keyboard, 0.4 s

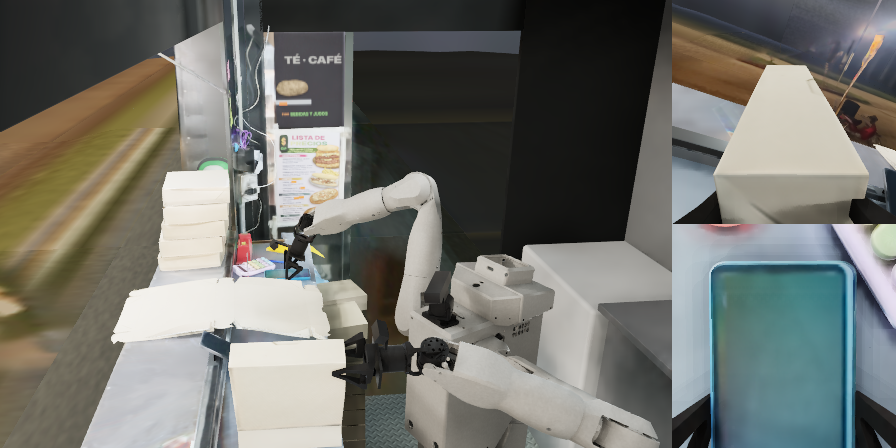R -182 964 2108, -40 92 -5, -10 0 99, 83. L 0 721 1125, -100 0 -9, -9 -34 94, 55. Base. Head -52 9. Camera 980, 0 34 94, 100 0 0

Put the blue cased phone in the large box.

R> d7 r29 s4 q3 l1 x8 L> x3
